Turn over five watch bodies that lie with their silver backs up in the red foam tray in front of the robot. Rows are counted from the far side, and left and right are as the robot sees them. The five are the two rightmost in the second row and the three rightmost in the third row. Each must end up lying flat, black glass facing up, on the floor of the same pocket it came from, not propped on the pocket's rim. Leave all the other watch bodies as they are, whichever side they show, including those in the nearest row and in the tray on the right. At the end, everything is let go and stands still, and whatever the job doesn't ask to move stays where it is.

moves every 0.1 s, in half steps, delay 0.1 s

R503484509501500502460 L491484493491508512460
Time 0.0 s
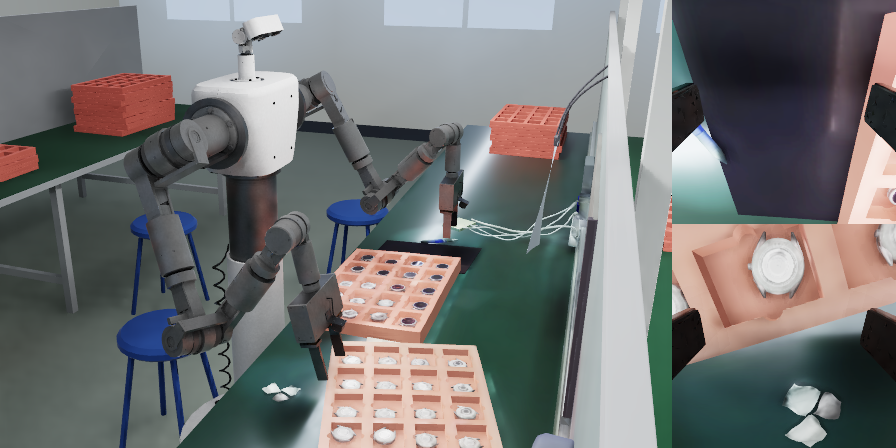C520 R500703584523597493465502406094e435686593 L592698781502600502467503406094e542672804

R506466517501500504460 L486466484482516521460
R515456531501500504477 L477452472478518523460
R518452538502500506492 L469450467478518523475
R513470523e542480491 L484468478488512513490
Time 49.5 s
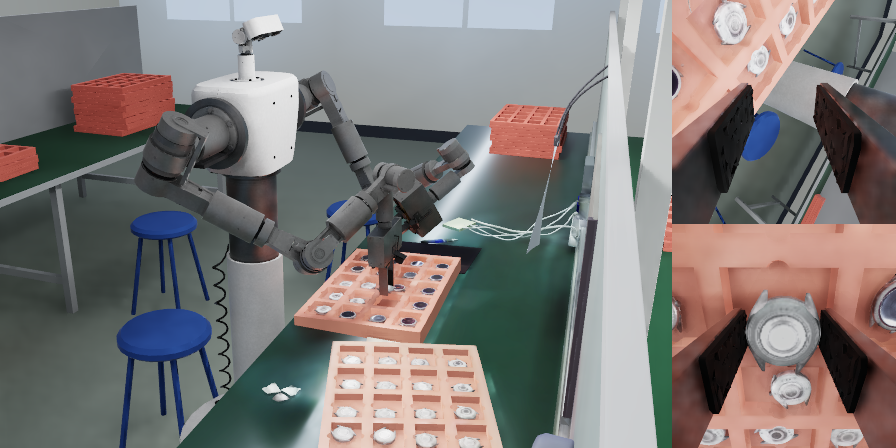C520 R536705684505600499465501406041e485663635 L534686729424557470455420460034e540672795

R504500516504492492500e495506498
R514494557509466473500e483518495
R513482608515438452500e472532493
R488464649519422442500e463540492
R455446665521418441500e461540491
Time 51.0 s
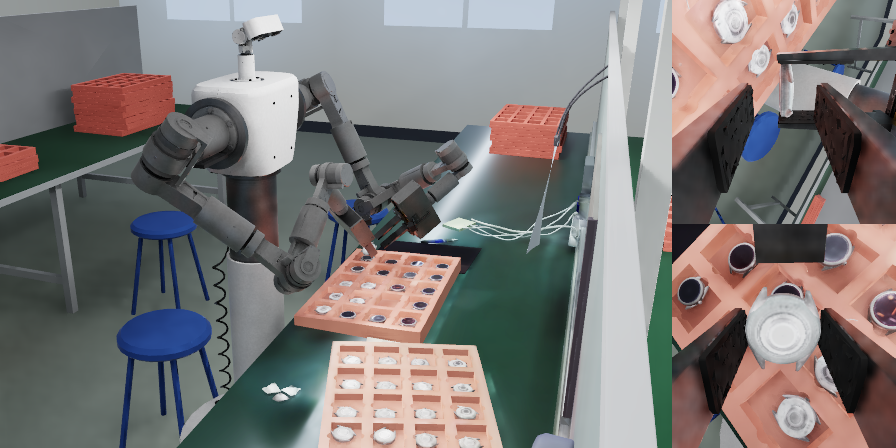C520 R526692726544580540546518413041e474673633 L530689728424558470455420460034e537674795

L460526489e467522497
L490506497
hold
hold
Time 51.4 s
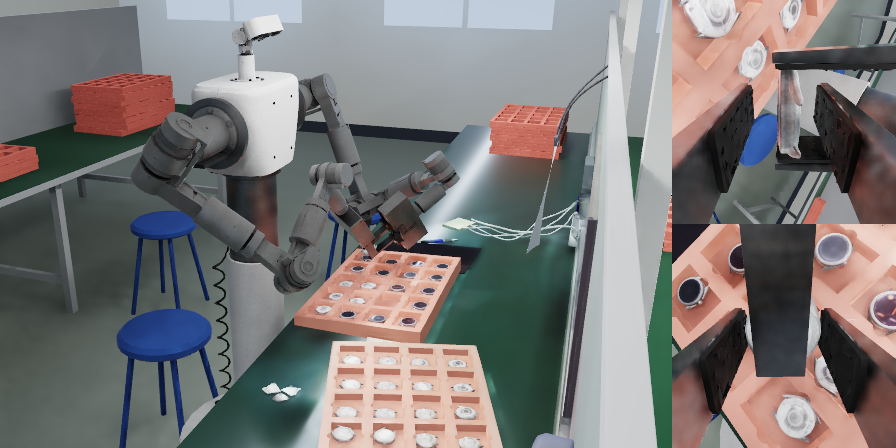C520 R526692726544580540546518413041e474673633 L523694726424557470456420460034e530679795

hold
L500500500500500500473
L500500500500500500473
L500500500500500500491
hold
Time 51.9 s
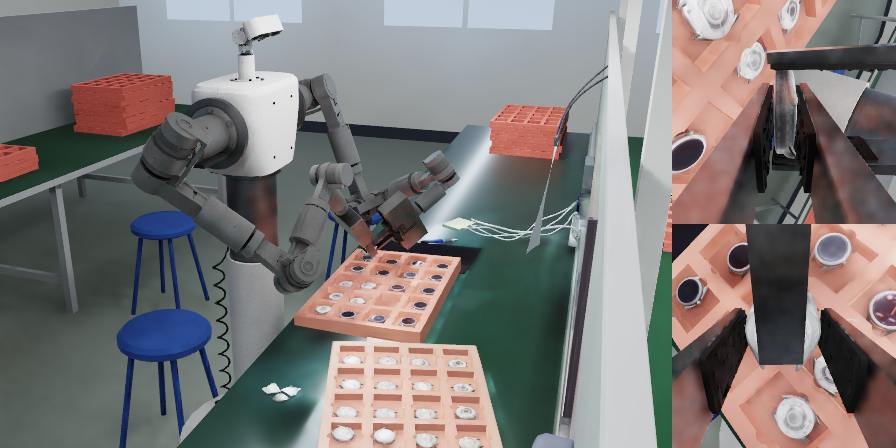C520 R526692726544580540546517413041e474673633 L523694726424557470456420460010e530679795

hold
hold
R500500500500500500518
R500500500500500500518
R500500500500500500506
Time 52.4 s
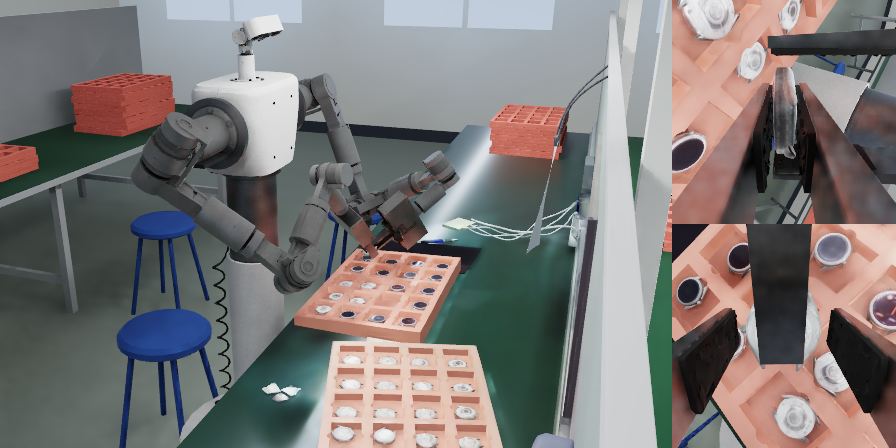C520 R526692726544580540546517413056e474673633 L523694726424557470456420460010e530679795

hold
L500500500500500500504
hold
L500500500466526487500
L500500500431552474500
L500500500426558471500
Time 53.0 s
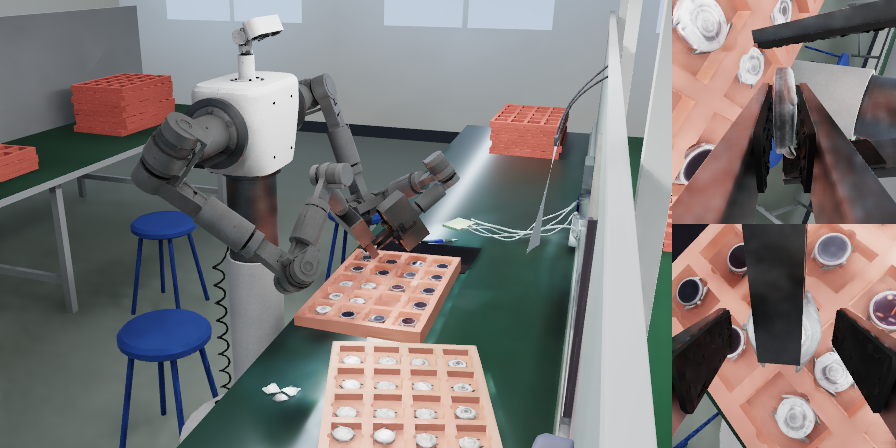C520 R526692726544580540546517413059e474673633 L523694726424557470445418483010e530679795

L500500500423558470500
L500500500423556470500
L500500500426556471500
L500500500423558470500
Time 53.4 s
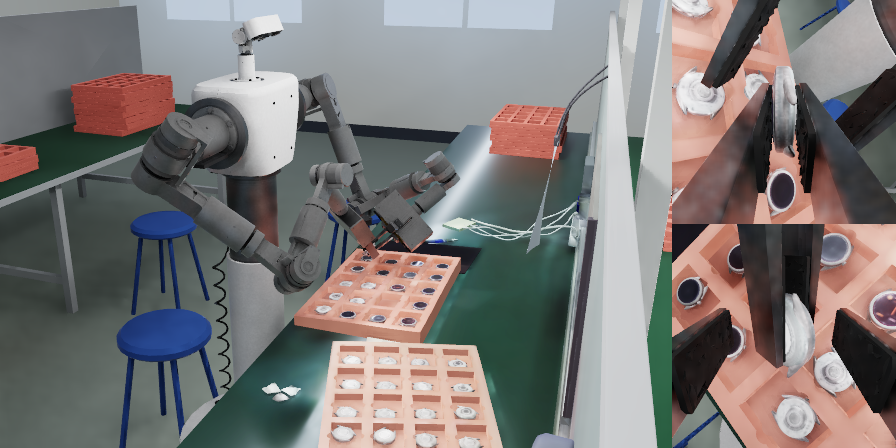C520 R526692726544580540546517413059e474673633 L523694726423557470437444554010e532679797

L500500500423556470500
L501500502423558470500
L501500502425558470500
L500500500425556470500
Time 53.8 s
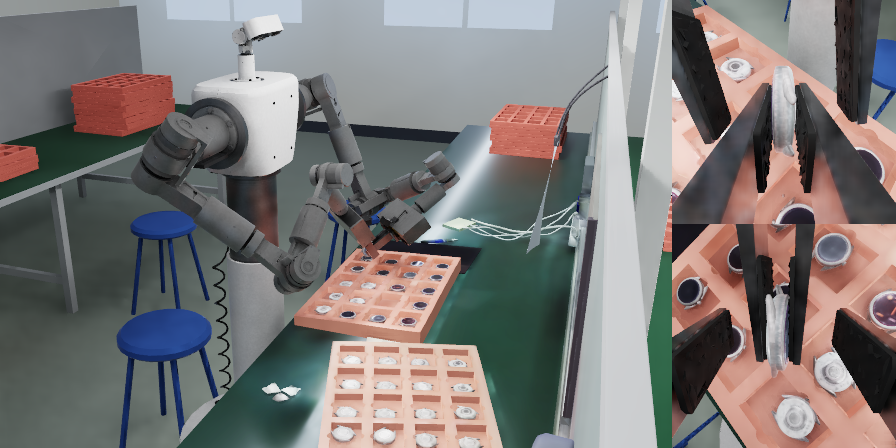C520 R526692726544580540546517413059e474673633 L523694726423557471466503594010e533678799

L500500500424556472500
L500500500424558472500
L500498500423556470500
L502498499423556470500
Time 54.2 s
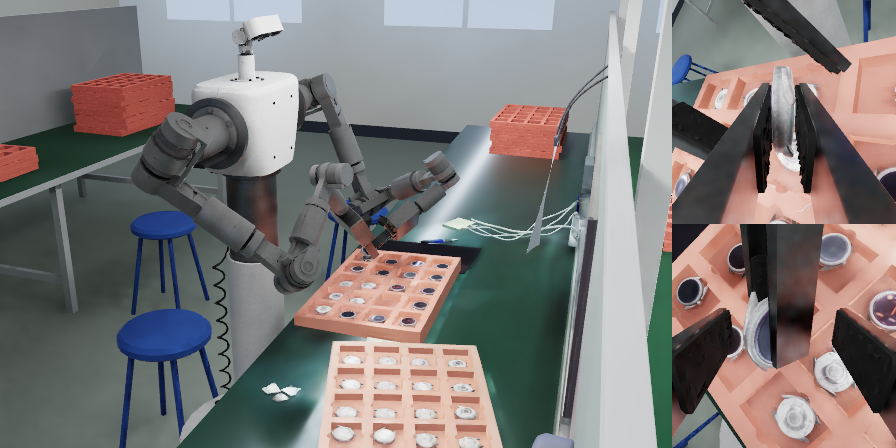C520 R526692726544580540546517413059e474673633 L523694726423557470514560579010e534678800

L500500500425558470500
R499500498500500500476 L500500500460532483500
R500500500500500500476 L500500500493506498500
R500500500500500500491
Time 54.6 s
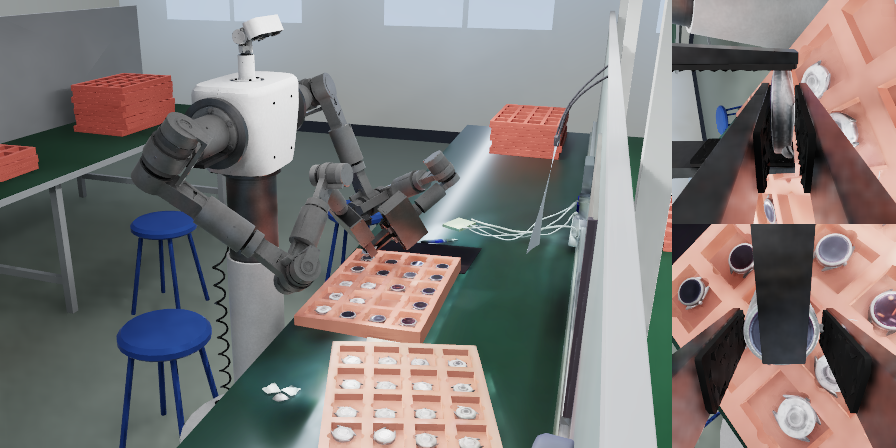C520 R526692727544580540546518413042e474673633 L523694726424557471545580540010e535677800

R500500500500500500494
R500500500500500500494
R500500500500500500494
R500500500500500500504
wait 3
L500500500500500500514
L500500500500500500512
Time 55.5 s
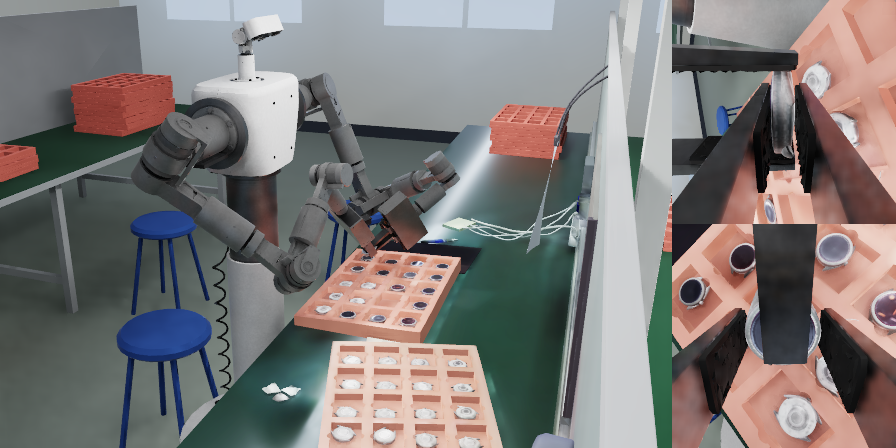C520 R526692727544580540546518413041e474673633 L523694726423557471544580540015e535677800

hold
hold
hold
hold
L514490503500500500512
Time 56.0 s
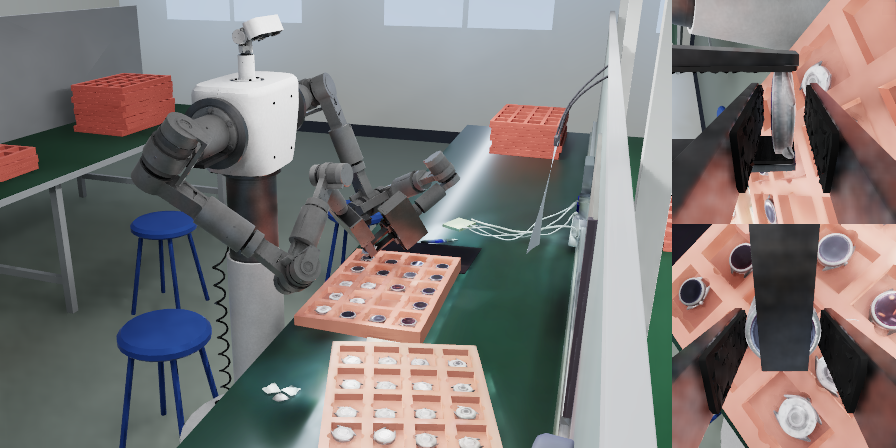C520 R526692727544580540546518413041e474673633 L523694726423557471544580540022e535677800

L527480509500500500512
L533476514
L534474513
L536474512
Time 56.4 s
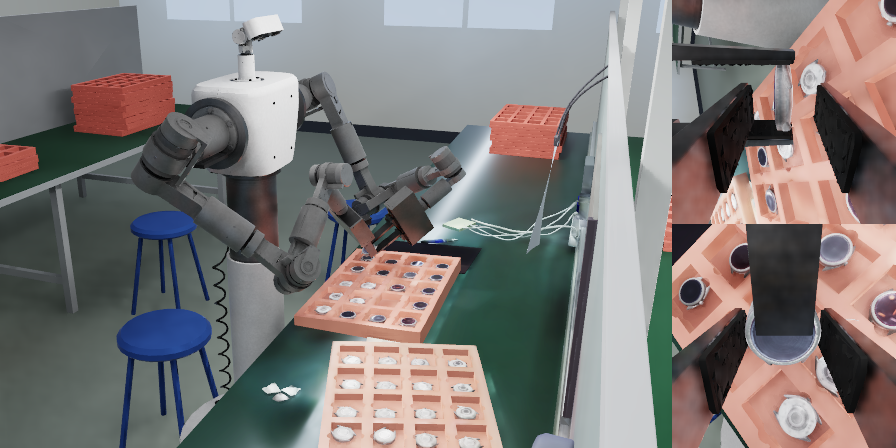C520 R526692727544580540546518413041e474673633 L528690728423557471544580540034e539674801

L536472512
L520484510
L505496502
hold
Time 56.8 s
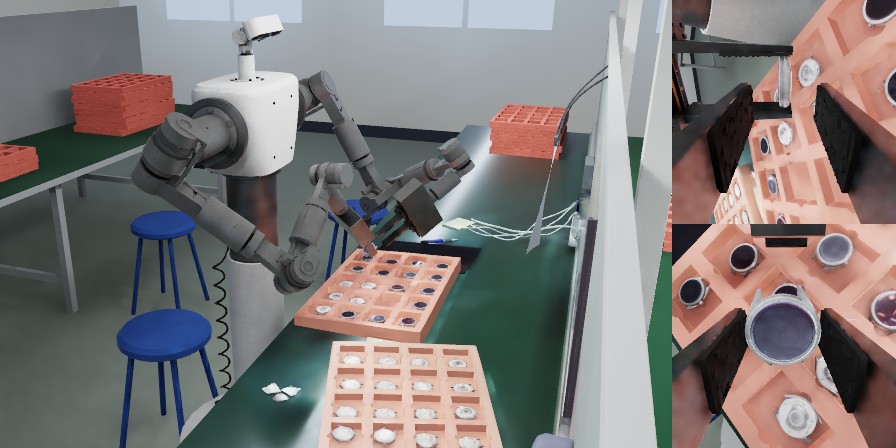C520 R526692727544580540546518413041e475673633 L534685730423557471545580540034e543670801

hold
R510506488497506503500e504496501
R536522453493522515500e512490504
R560538412489544529500e519482506
R562546382486558539500e525476510
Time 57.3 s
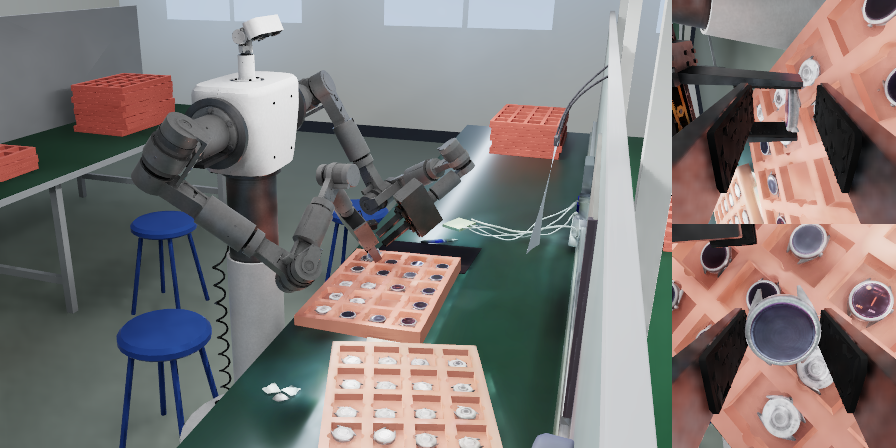C520 R531696719541585532534518408041e476672634 L534685730423557471545580540034e543670801

R546546369485564546500e527472511
R522542373484566548500e530468513
R499530392485558546500e527470511
R488516419488546536500e520476510
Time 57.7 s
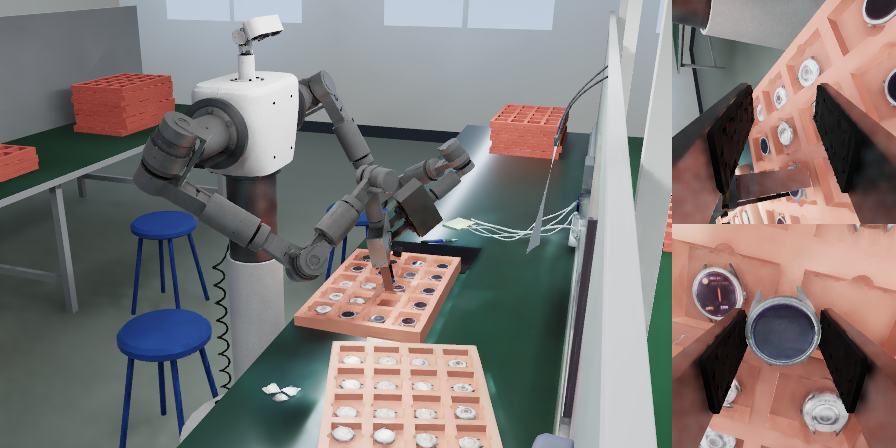C520 R539706692518598506482509402041e481666635 L534685730423557471545580540034e543670801

R487508453493528522500e513486506
R495502485499510509500e505494502
hold
hold
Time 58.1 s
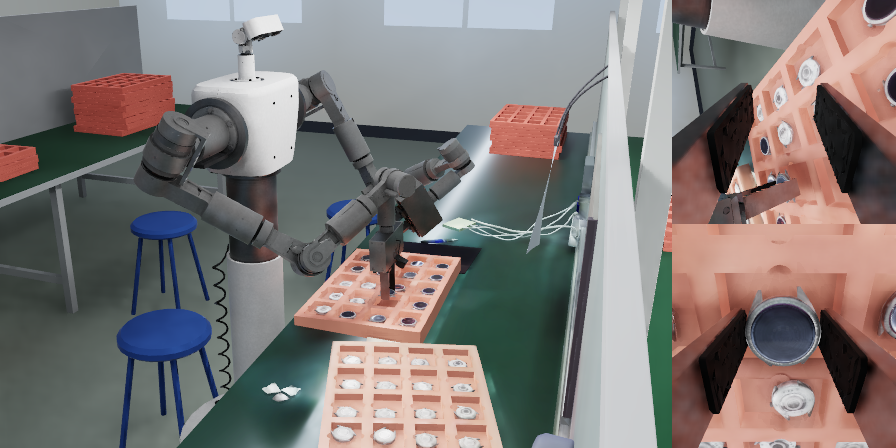C520 R537708684505600499465501406041e484664636 L534685730423557471545580540034e543670801

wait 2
R500510500
R502522499
R504522499
R501520497
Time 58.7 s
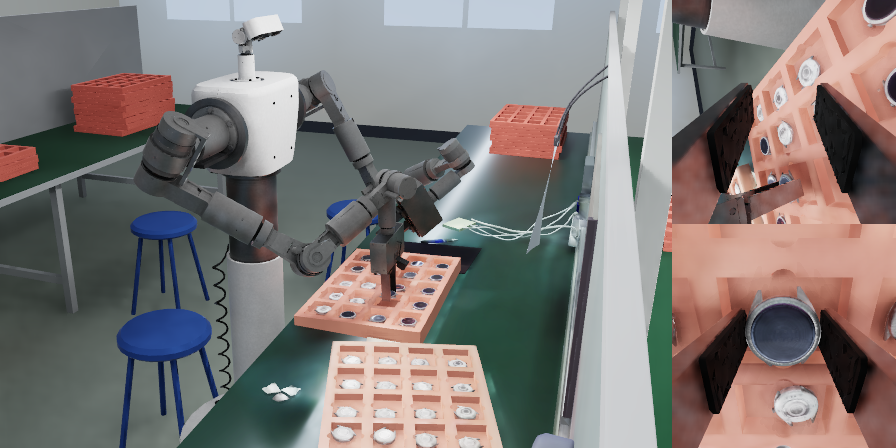C520 R538709684505600500465502406041e483664636 L534685730423557471545580540034e543670801

R500518500
R500518500
R500514500
R501512497
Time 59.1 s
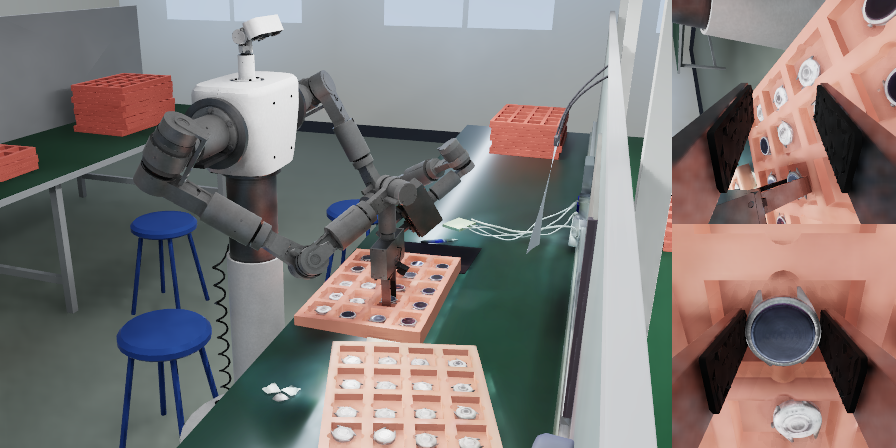C520 R538713684505600500465502406041e482665636 L534685730423557471545580540034e543670801

R502510499
R500508500
R500506500
R500504500
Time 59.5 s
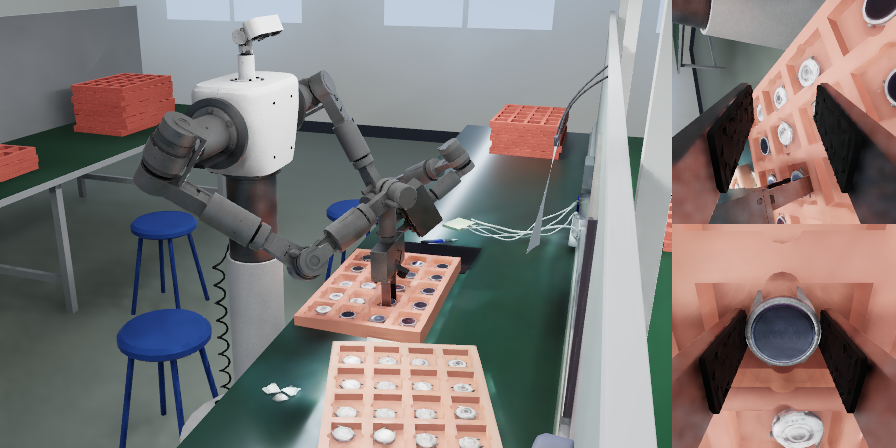C520 R538715684505600500465502406041e481666636 L534685730423557471545580540034e543670801

R500502500500500500514e505496492
R500500500500500500510e505496492
hold
hold
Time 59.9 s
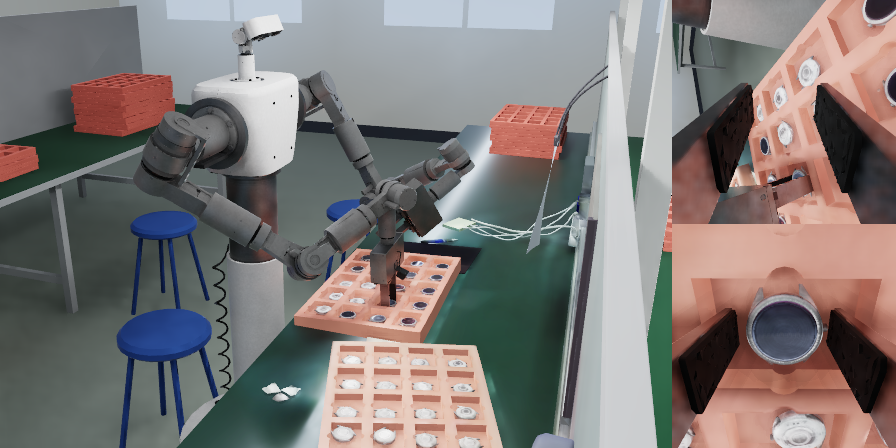C520 R538716684505600500465502406052e482666635 L534685730423557471545580540034e543670801

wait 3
R500488500
R498476501
R498452501
R497434499
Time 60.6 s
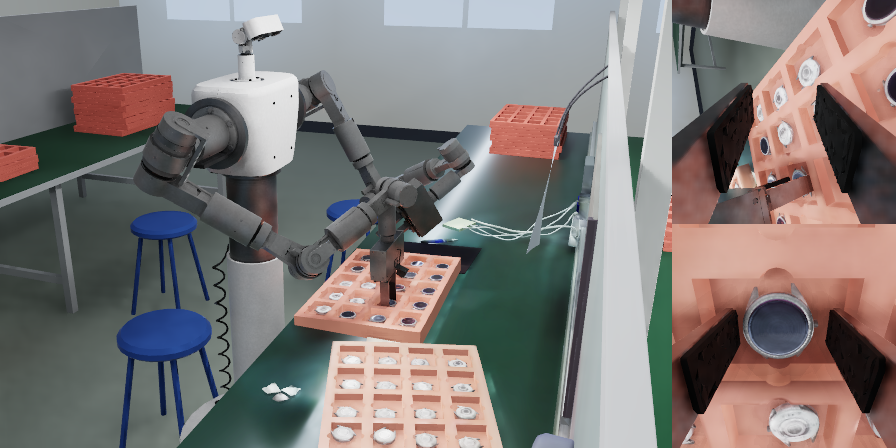C520 R537712683504600499465501407051e483665635 L534685730423557471545580540034e543670801

R498456501
R501490502
hold
hold
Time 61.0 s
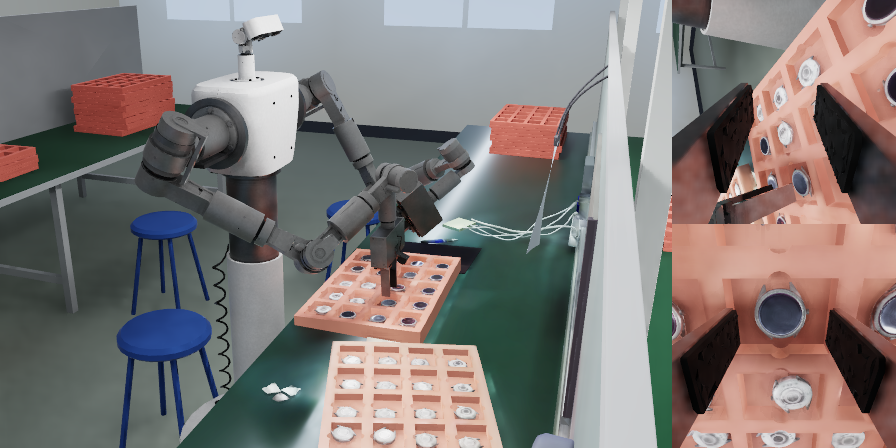C520 R538705683505600500465501406051e484663636 L534685730423557471545580540034e543670801

hold
R474508510e488514507
R418520532498498501500e456544525
R379526548e431562538
R396520542e439550533
R456508518e472522512
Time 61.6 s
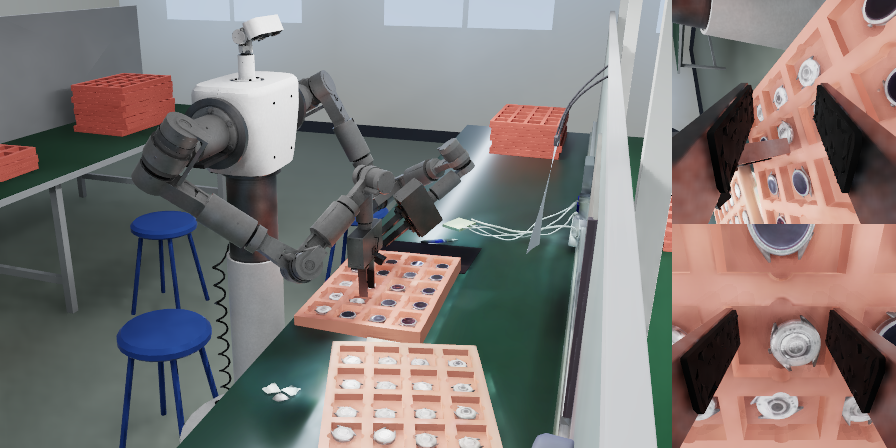C520 R520708690505600499465500406051e477670640 L534685730423557471545580540034e543670801

R491502503
hold
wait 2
R504506499
R507514495
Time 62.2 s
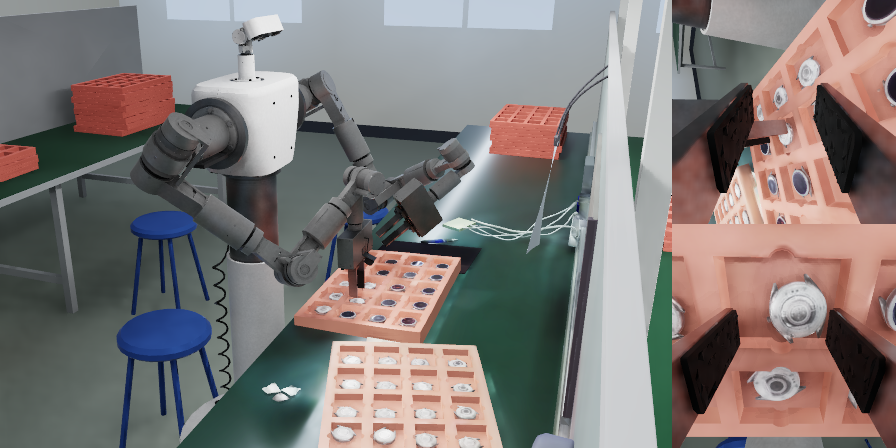C520 R516709692504600499466501406051e474672642 L534685730423557471545580540034e543670801

R506518494
R504516494
R504516499e504500482
R502516499e506500481
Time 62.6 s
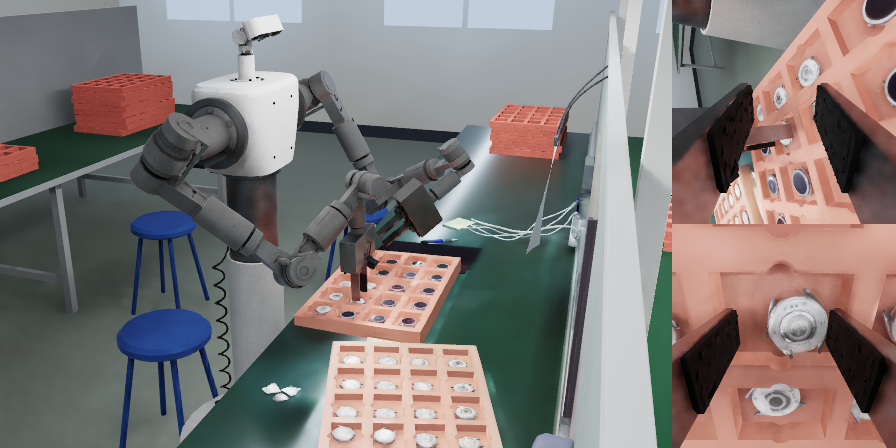C520 R518712691505600499465501406051e473673640 L534685730423557471545580540034e543670801

R501512497
R502508499
R500506500
R500504500
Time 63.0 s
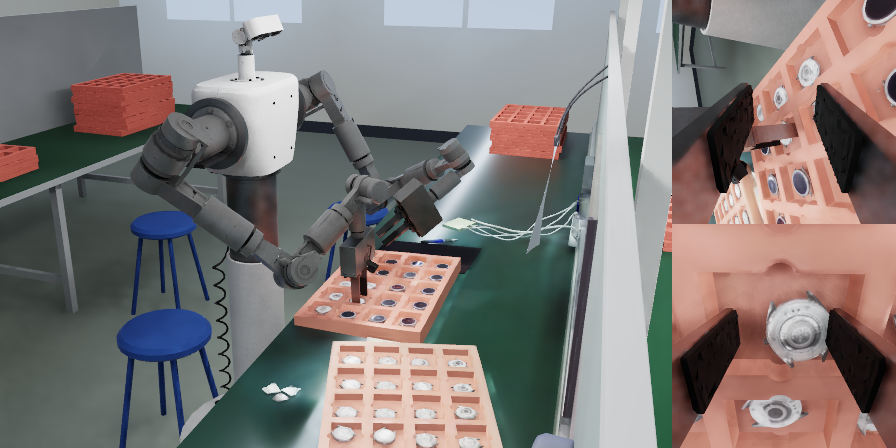C520 R518715691505600499465501406051e474673638 L534685730423557471545580540034e543670801

R500502500500500500493e508496487
R501502502500500500493e510494486
R501502502500500500491
R503500503502500499492
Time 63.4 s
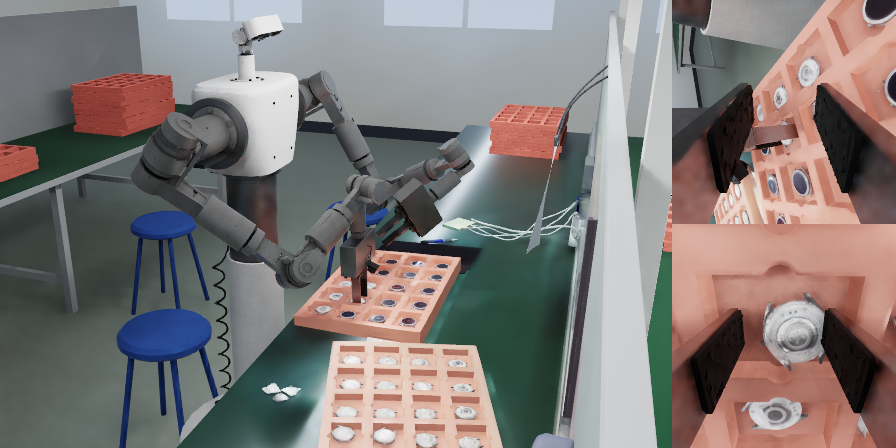C520 R518715691505600499465500406044e475672637 L534685730423557471545580540034e543670801

R502500506502500499489
R501502504500500500491
R501502504499500498490e510492492
R501504502500500500492e511492490
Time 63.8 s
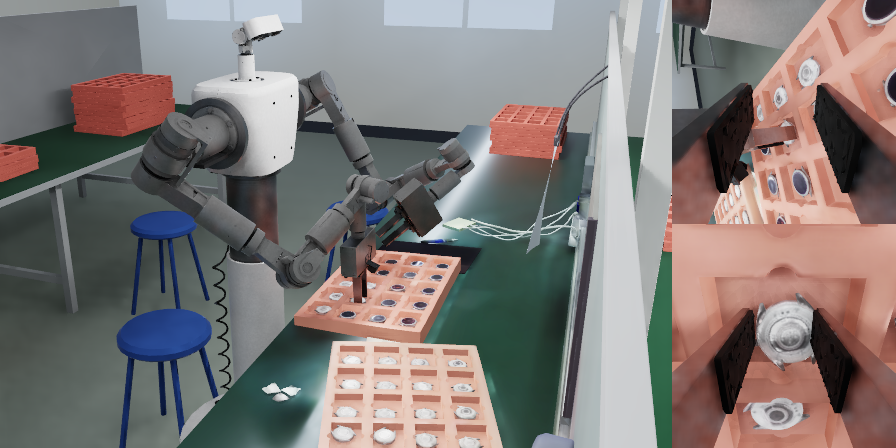C520 R519715691505600499465501406030e475672637 L534685730423557471545580540034e543670801

R503498501500500500489
R497502497501500502492
R498492501
R498486501e513488495
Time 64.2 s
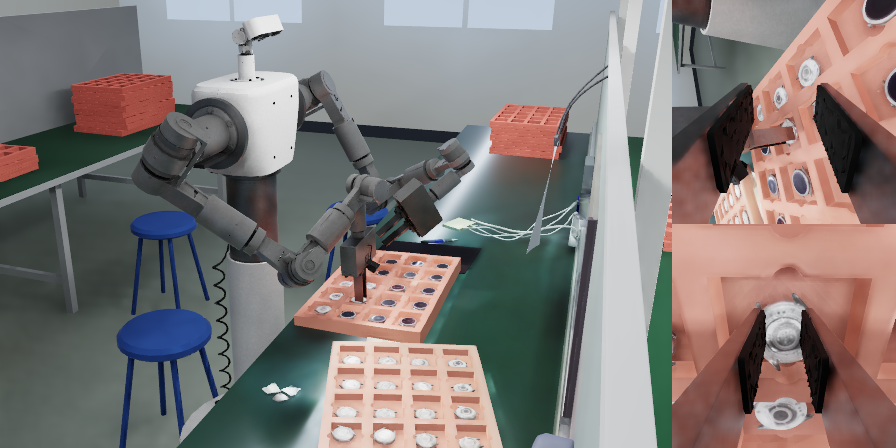C520 R519714692505600499465501406019e477671636 L534685730423557471545580540034e543670801

R497478497500500500519e516486492
R494472496500500500519
R495476498500500500518
R496482499500500500513
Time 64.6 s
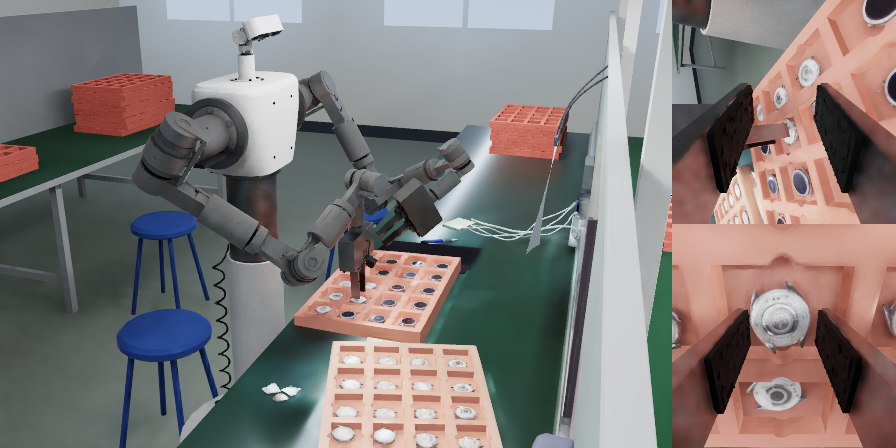C520 R517710691505600499465501406042e478669635 L534685730423557471545580540034e543670801

R497492499
hold
hold
hold
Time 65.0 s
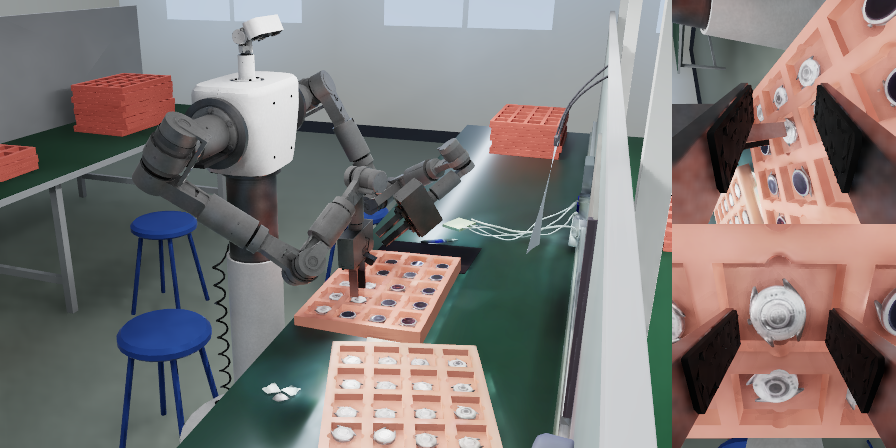C520 R517709691505600499465501406051e479669635 L534685730423557471545580540034e543670801

R503508501
R503518501
R503518501
R502516499
R502514499
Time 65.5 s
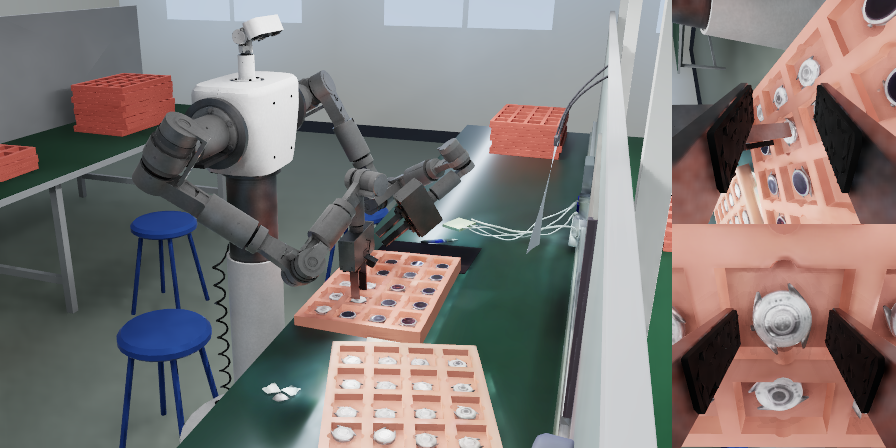C520 R518711692505600500465501406051e478669635 L534685730423557471545580540034e543670801

R499516498
R499514498
R500514500
R502512499
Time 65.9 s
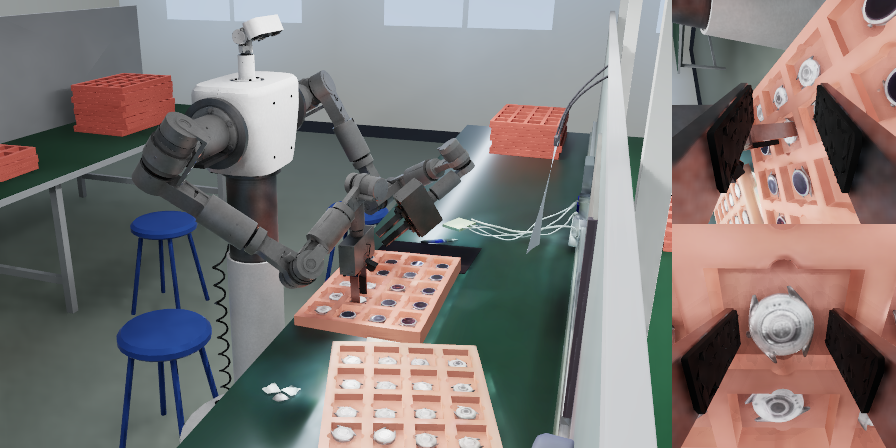C520 R518714691505600500465501406051e477670634 L534685730423557471545580540034e543670801

R502512499e505498490
R500508500e505496492
R499506498
R499504498500500500484
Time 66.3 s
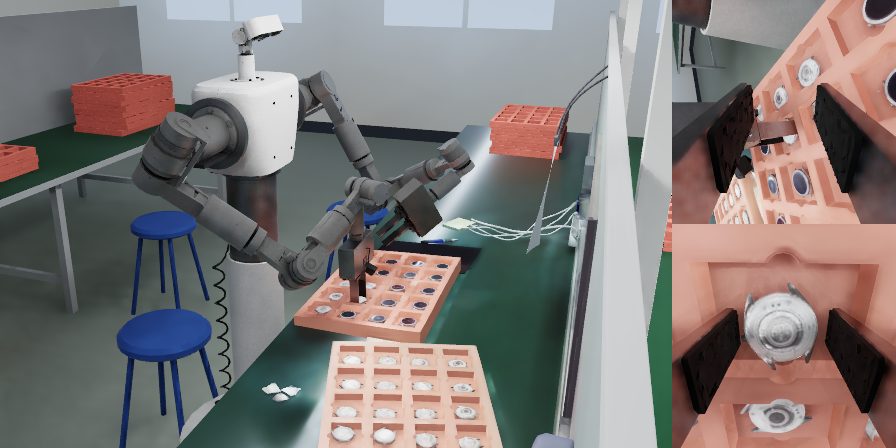C520 R517716692505600499465501406051e477671633 L534685730423557471545580540034e543670801

R500500500500500500484
R500500500500500500494
R500500500500500500494
R502500499500500500494
R500488500500500500504
R498476501
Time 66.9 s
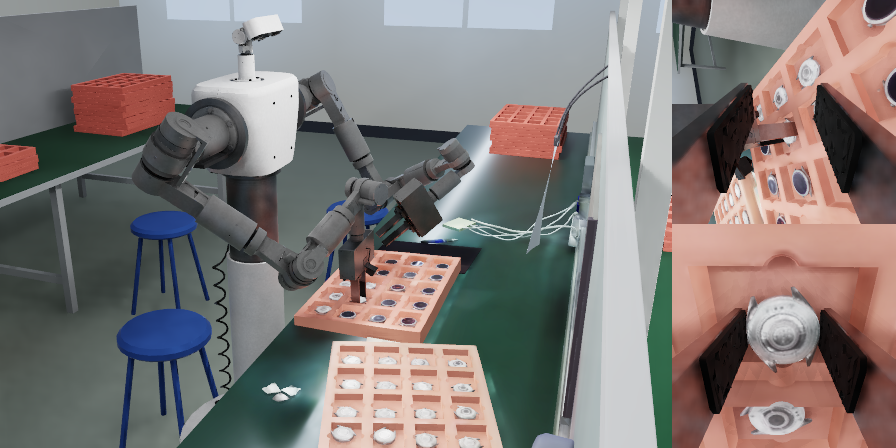C520 R517716691505600499465501406041e477670633 L534685730423557471545580540034e543670801

R498452501
R496432501
R499458503
R501490502
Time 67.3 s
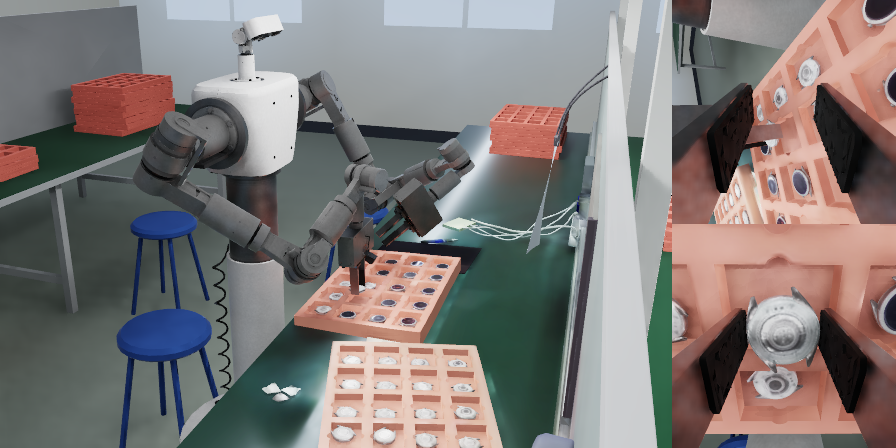C520 R517707691505600499465501406041e480667634 L534685730423557471545580540034e543670801

hold
hold
R505500509503494497500e500500500
R519498534508478487500e496506499
R531492563515458471500e489512498
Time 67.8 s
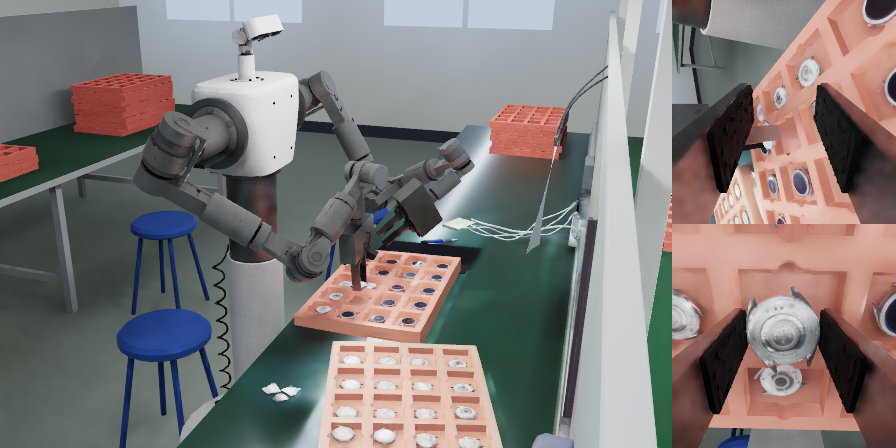C520 R519705693508600501469504405041e481667635 L534685730423557471545580540034e543670801

R538482586519444459500e483518493
R534470600520438455500e481518494
R525456606516436452500e482518496
R513450595513444453500e482518496
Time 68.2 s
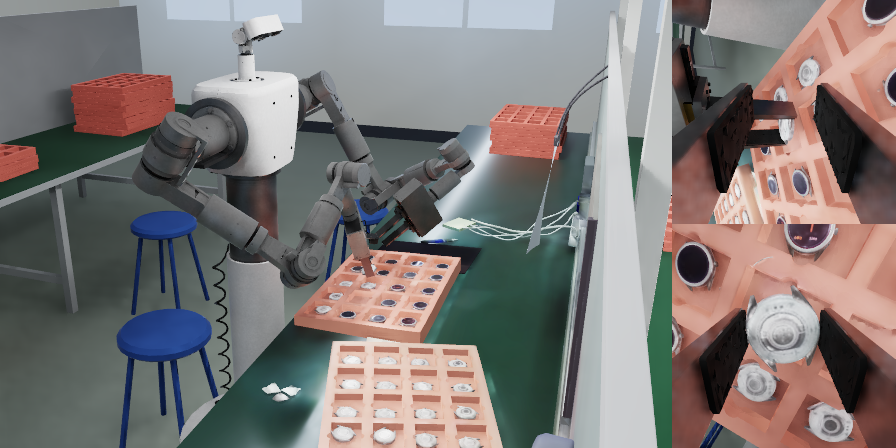C520 R526700713532592523516519403041e478670634 L534685730423557471545580540034e543670801

R502452576509456461500e483514495
R498468547506474476500e490508495
R498488518503490490500e497504497
hold
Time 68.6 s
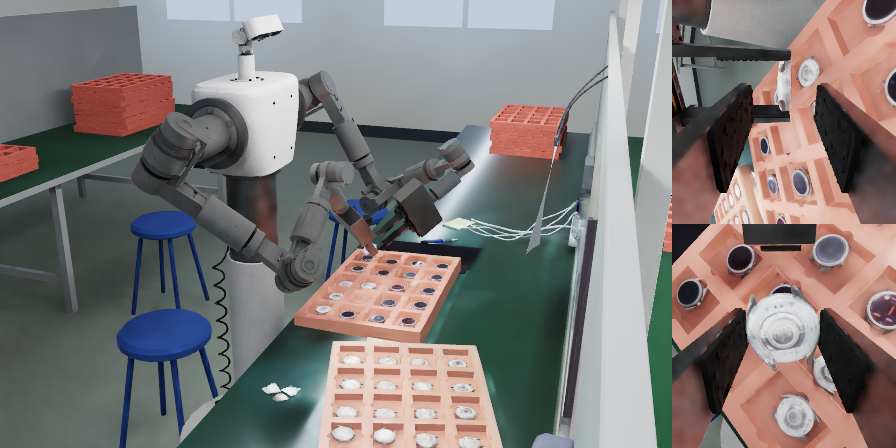C520 R526692726544581539546517413041e475673633 L534685730423557471545580540034e543671801

hold
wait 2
L480518490e482514498
L441548472e452540492
L432550469e446542492
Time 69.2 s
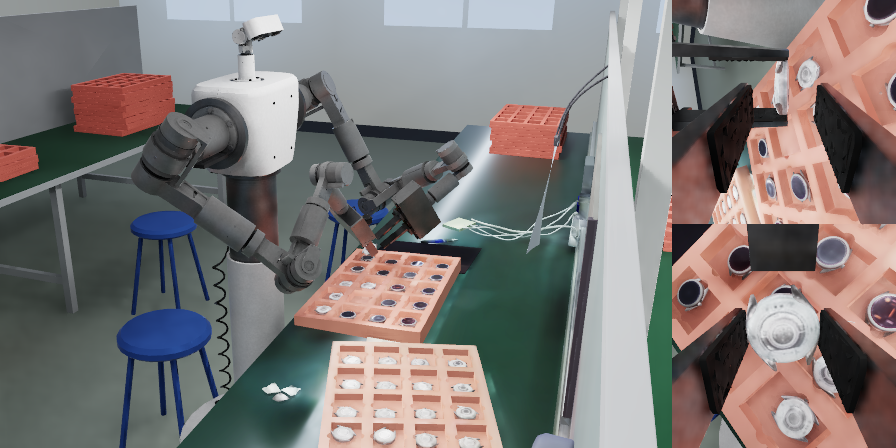C520 R526692726545580540546517413041e475673633 L530689728423557471545580540034e541672801

L462524484e471522496
L492506496
hold
hold
